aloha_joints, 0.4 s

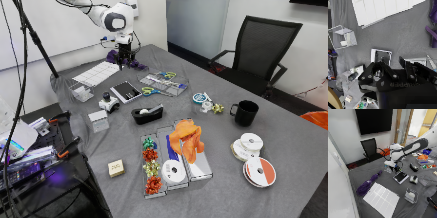R joints 25 39 -9 -95 14 122 90, 598 213 116, -21 5 -98, 97 13 -20, 57. Camera 262 -714 603, 41 62 -67, 81 -59 -5
[0.440, 0.676, -0.159, -1.655, 0.244, 2.132, 1.569, 0.65]

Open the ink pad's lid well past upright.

[0.368, 0.703, -0.208, -1.602, 0.219, 1.959, 1.524, 0.65]
